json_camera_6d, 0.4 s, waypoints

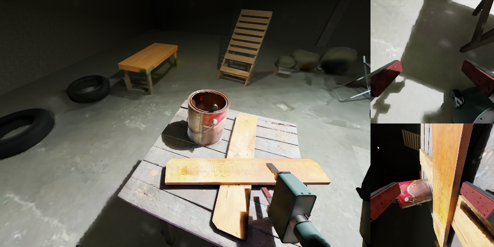R 260 175 499, 0 -35 94, -1 94 35, 86. L -416 554 666, -1 37 93, 100 3 0, 86. Base. Camera 553, 0 -74 -67
{"right": {"position": [0.260, 0.175, 0.499], "rotation": [1.000, 0.010, 0.002, -0.010, 0.937, 0.349], "gripper": 0.086}, "left": {"position": [-0.416, 0.554, 0.666], "rotation": [0.024, -0.929, 0.370, 1.000, 0.027, 0.003], "gripper": 0.086}, "base": [0.000, 0.000, 0.000]}

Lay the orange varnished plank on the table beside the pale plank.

{"right": {"position": [0.260, 0.181, 0.542], "rotation": [1.000, 0.013, 0.004, -0.013, 0.939, 0.343], "gripper": 0.086}, "left": {"position": [-0.416, 0.554, 0.666], "rotation": [0.024, -0.929, 0.370, 1.000, 0.027, 0.003], "gripper": 0.086}, "base": [0.000, 0.000, 0.000]}
